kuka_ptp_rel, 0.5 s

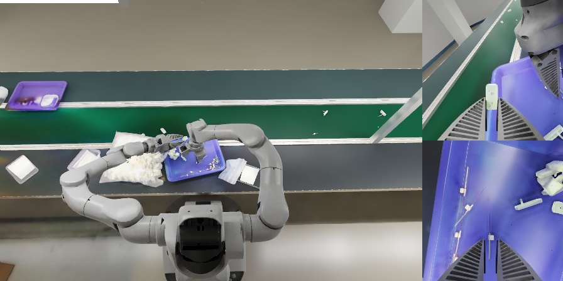R joints 26 -8 -119 -81 36 -40 54, 493 28 28, 0 0 -100, 91 41 0, 18. L joints -7 71 112 -96 -39 -18 -16, 594 118 104, 49 -73 -48, -85 -29 -43, 17. Camera -183 -16 1326, 53 -2 -85, -2 -100 1

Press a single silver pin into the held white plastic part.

R: PTP_REL {A1 -0.96, A2 0.42, A3 -0.08, A4 1.47, A5 -0.10, A6 0.42, A7 0.13}
R: GRIP(18.0)
L: GRIP(0.0)
